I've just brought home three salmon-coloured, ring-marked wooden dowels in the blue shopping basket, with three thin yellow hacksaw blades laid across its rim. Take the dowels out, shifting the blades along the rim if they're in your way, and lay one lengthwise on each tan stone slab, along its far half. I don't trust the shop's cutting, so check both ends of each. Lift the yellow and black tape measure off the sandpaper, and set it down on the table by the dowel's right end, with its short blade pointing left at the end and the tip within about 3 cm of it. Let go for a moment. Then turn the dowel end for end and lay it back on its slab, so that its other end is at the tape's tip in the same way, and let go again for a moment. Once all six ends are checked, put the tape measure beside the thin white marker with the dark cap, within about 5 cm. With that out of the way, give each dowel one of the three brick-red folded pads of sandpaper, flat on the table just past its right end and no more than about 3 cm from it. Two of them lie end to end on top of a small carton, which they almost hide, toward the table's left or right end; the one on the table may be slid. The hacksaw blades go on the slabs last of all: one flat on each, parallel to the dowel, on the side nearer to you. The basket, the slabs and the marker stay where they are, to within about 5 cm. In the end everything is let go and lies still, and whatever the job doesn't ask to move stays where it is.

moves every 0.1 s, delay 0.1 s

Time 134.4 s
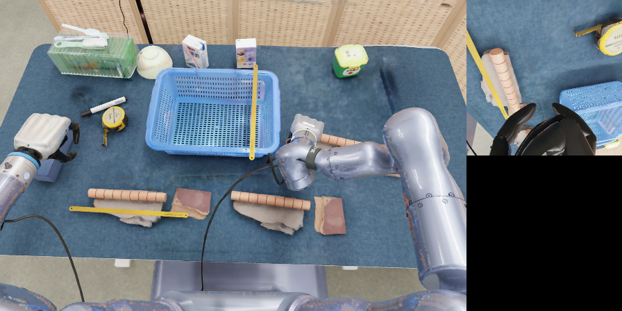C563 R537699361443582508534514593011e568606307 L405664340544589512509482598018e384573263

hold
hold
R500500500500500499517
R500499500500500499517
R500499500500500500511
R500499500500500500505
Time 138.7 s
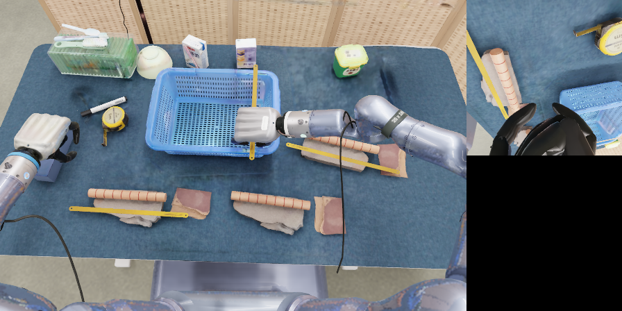C563 R510679350499598483400501508019e595603297 L405664340544589512509482598018e384573263

hold
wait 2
R500499500501501500495
R500499500501501500495
R501499501500500500480
R502499502500500500482
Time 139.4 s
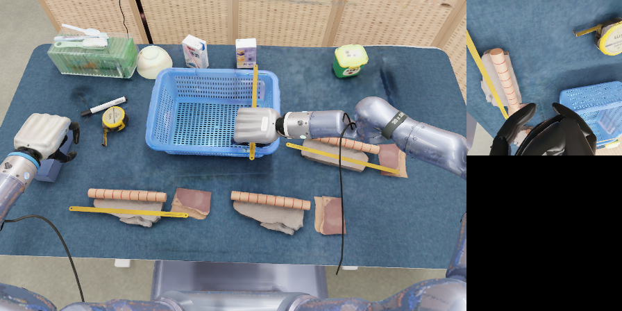C563 R510678350499599483400501509015e595603297 L405664340544589512509482598019e384573263

R500499500500500500493
R499499499500500500493
R500500500500500500493
hold
hold
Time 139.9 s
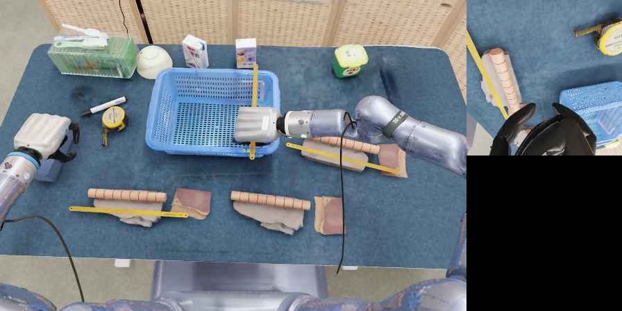C563 R510678350499599483400501509011e595603297 L405664340544589512509482598019e384573263

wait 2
R499490499
R500480499
R506481494502492499493
R513488487503485497493
R520497475503477496493
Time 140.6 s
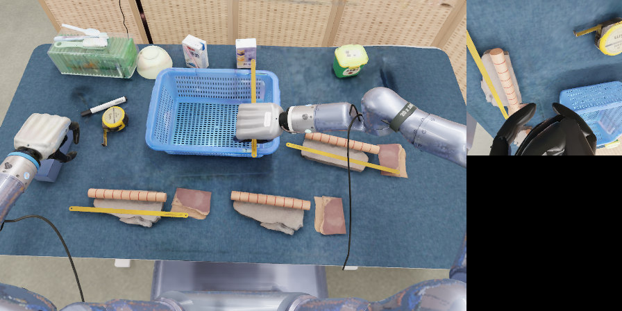C563 R511672348501599484400502502011e596599297 L405664340544589512509482598019e384573263

R524501469504471495493
R527504465505469496493
R526504465505469497493
R526506464505469497493
R526507464505468498493
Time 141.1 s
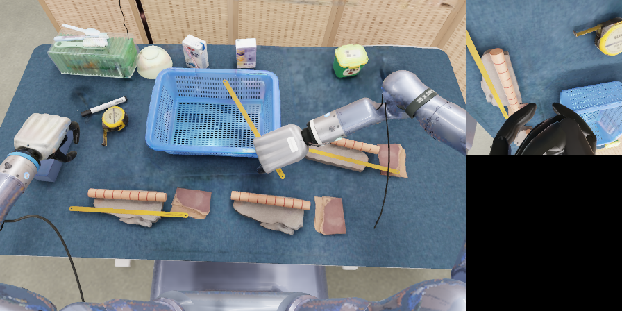C563 R523673333513599499413511453011e597598297 L405664340544589512509482598019e384573263

R526509463504468498493
R527512463504469498493
R526516466503472497493
R525520470501475495493
R524527474501477492493
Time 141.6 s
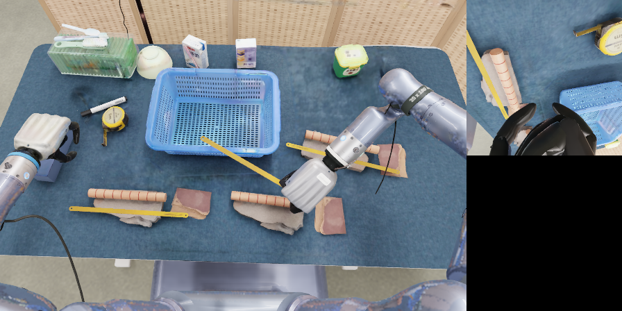C563 R536679316513598515450520416011e593599299 L405664340544589512509482598019e384573263

R525532474500478490493
R522529478501482491493
R518524482501485493493
R509514491501492496493
R502505497
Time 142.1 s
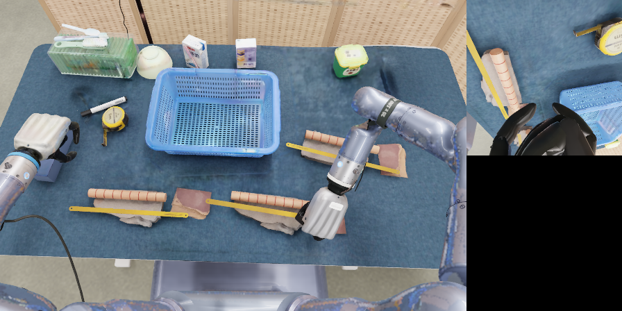C563 R546692305520596522482525405011e588602301 L405664340544589512509482598019e384573263

hold
hold
hold
R501506499
R503511498
R504514498
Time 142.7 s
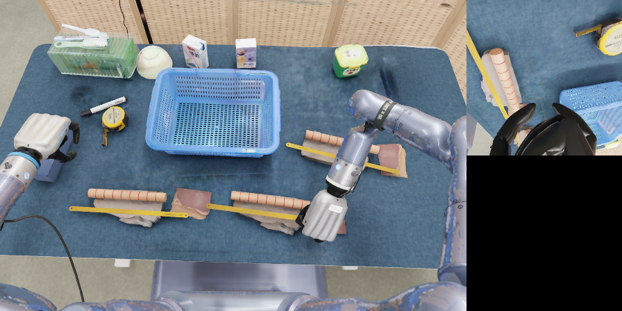C563 R546694304520595522483526405011e587603301 L405664340544589512509482598019e384573263

R504514499
R502511500
R502507500
R501503500
hold
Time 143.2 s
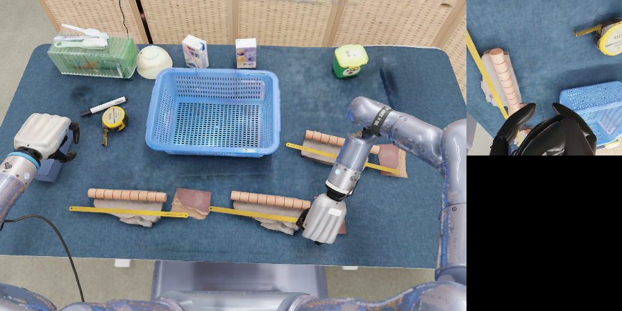C563 R547698304521595522483526405011e586607301 L405664340544589512509482598019e384573263

hold
hold
R501500499499501500517
R501499499500501500517
R500486499500501500513 L500500500500500500538
R500473501 L500500500500500500538
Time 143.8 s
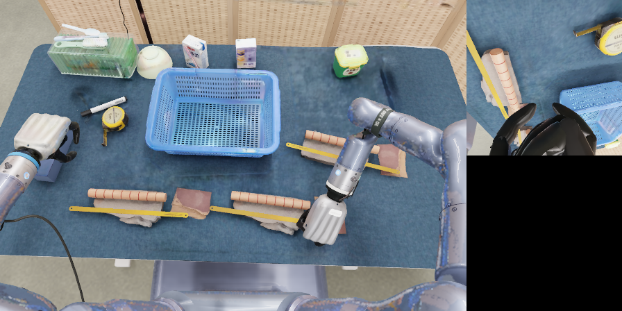C563 R548698304521595521482525405016e588606300 L405664340544589512509482598027e384573263

R510467506500509500514 L500500500500500500521
R521466509500517499513 L500500500500500500505
R535465514501528498530
R540464517501535499525
R541467518500536499518
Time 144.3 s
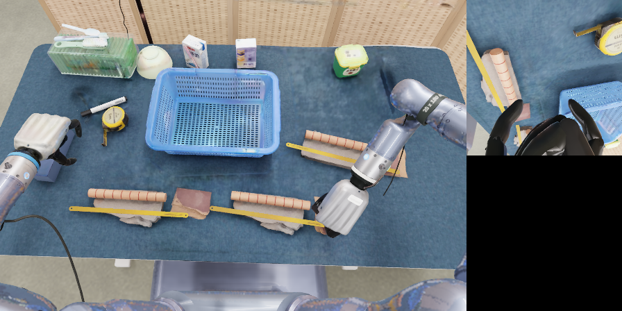C563 R557682307528595514456525414042e600594294 L405664340544589512509482598053e384573263

R538469516500534499509
R531474513500527499506
R526479511500522499500
R514489507501513500500
R505496504501504500500
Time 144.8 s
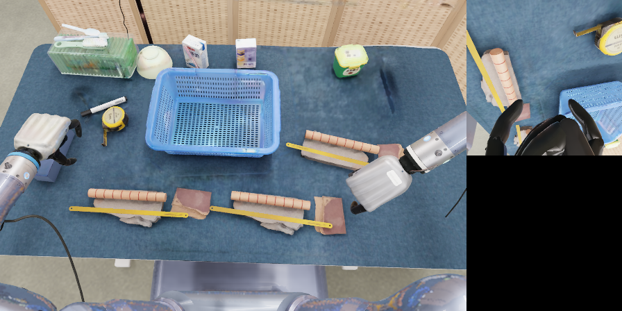C563 R573669313533594498422526444053e612584280 L405664340544589512509482598053e384573263

hold
hold
hold
hold
hold
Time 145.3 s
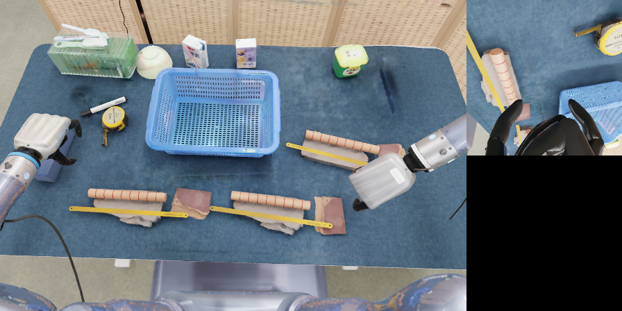C563 R574669314533594498421527445053e613583279 L405664340544589512509482598053e384573263

hold
hold
hold
hold
hold
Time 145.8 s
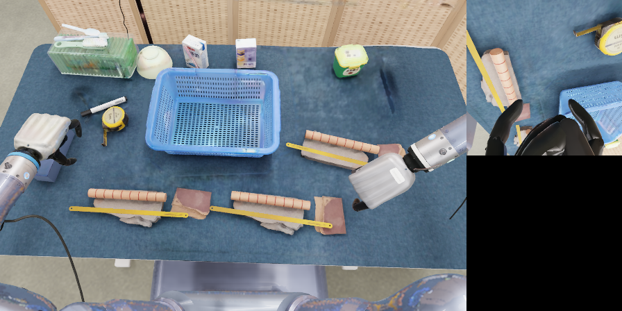C563 R573669314533594498421526445053e613583279 L405664340544589512509482598053e384573263

hold
hold
hold
hold
hold
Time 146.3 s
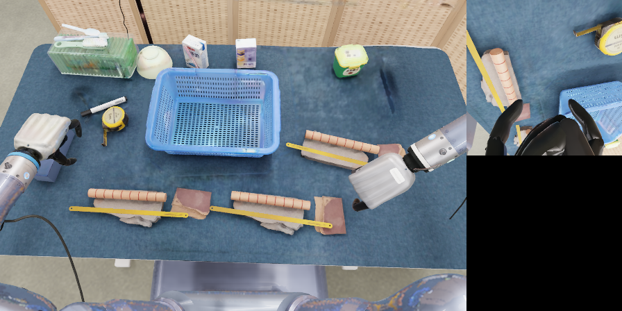C563 R573669314533594498421526445053e613583279 L405664340544589512509482598053e384573263

done
